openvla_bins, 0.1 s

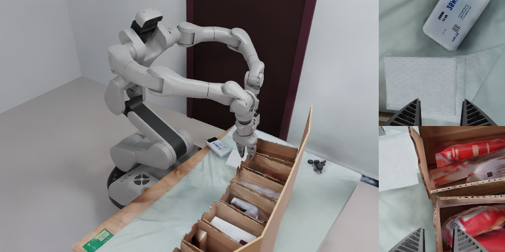R 260 139 1462, 15 69 71, 81 33 -49, 32. L 287 74 1709, -7 90 43, 41 -37 84, 47. Base. Camera 1144, 0 -82 -57

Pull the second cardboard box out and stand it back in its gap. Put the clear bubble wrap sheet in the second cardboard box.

129 135 137 129 127 129 68 127 134 133 128 128 129 100 128 128 128
